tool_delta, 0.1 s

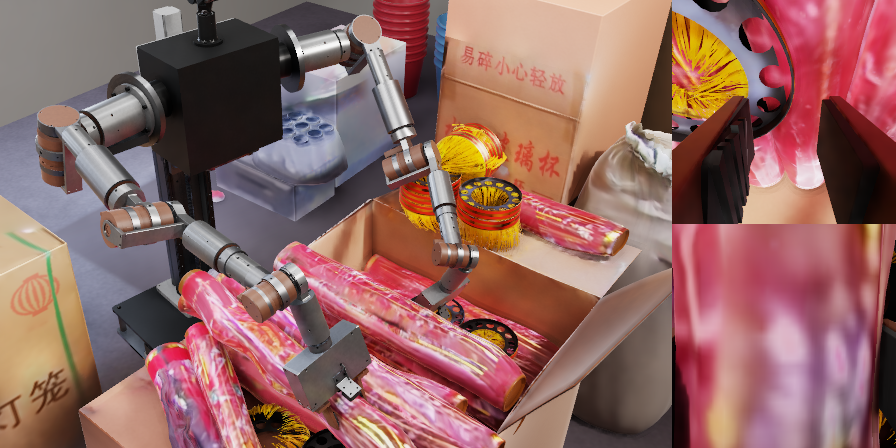R 19 1078 992, 31 94 -12, -72 15 -68, 61. L 231 1385 1606, -30 90 32, -74 -1 -68, 27. Camera 1998, 0 56 83, 100 0 0

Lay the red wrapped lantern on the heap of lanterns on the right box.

R494507512499503499461 L500500500500500500499
